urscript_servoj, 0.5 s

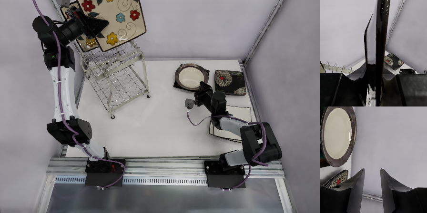R joints 15 81 28 40 -13 -96, 403 -194 184, 86 47 -21, 16 15 98, 28. L joints 12 95 112 5 59 -34, 429 241 553, 67 -73 16, -74 -63 23, 13. Camera -171 15 969, 49 1 -87, 2 -100 -1
servoj([0.2691, 1.4103, 0.4870, 0.7050, -0.2328, -1.6707]) # right
rq_move(176) # right
servoj([0.2110, 1.6500, 1.9634, 0.0862, 1.0214, -0.5850]) # left
rq_move(218) # left

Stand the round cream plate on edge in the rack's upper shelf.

servoj([0.1447, 1.6257, 0.6450, 0.4024, -0.3020, -1.7514]) # right
rq_move(180) # right
servoj([0.3247, 1.8000, 2.0953, 0.2296, 1.1521, -0.6292]) # left
rq_move(255) # left
